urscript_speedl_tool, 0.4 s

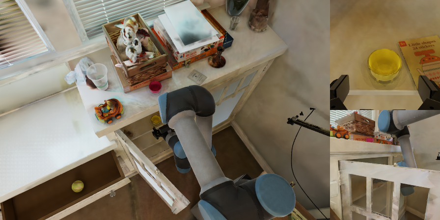R -12 1175 510, -38 58 72, 88 1 47, 80. Camera 1256, 1 89 46, 100 -1 0

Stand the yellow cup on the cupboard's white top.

speedl(in_tool([0.006, 0.005, 0.123, -0.01, 0.03, -0.01]), a=5)
rq_move(15)
